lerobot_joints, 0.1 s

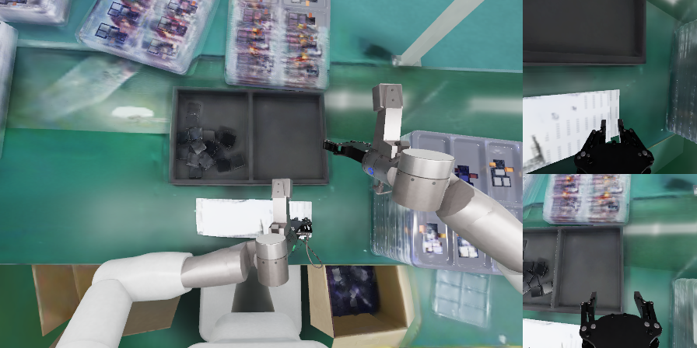R joints 73 64 -82 -113 131 32 -57, 464 -209 179, 47 15 -87, 4 -99 -14, 68. L joints -29 11 76 -106 -109 6 72, 268 -135 43, 26 -45 -86, 0 -89 46, 21. Camera 289 16 751, 16 -4 -99, 1 -100 5
{"right_j1.pos": 72.7, "right_j2.pos": 63.5, "right_j3.pos": -82.4, "right_j4.pos": -113.3, "right_j5.pos": 130.6, "right_j6.pos": 32.1, "right_j7.pos": -56.6, "right_grip.pos": 96, "left_j1.pos": -28.9, "left_j2.pos": 11.2, "left_j3.pos": 76.1, "left_j4.pos": -106.2, "left_j5.pos": -108.8, "left_j6.pos": 6.2, "left_j7.pos": 72.2, "left_grip.pos": 30}

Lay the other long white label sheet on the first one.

{"right_j1.pos": 72.7, "right_j2.pos": 63.5, "right_j3.pos": -82.4, "right_j4.pos": -113.3, "right_j5.pos": 130.6, "right_j6.pos": 32.1, "right_j7.pos": -56.6, "right_grip.pos": 99, "left_j1.pos": -30.6, "left_j2.pos": 17.3, "left_j3.pos": 72.5, "left_j4.pos": -114.2, "left_j5.pos": -112.2, "left_j6.pos": 7.3, "left_j7.pos": 75.0, "left_grip.pos": 33}
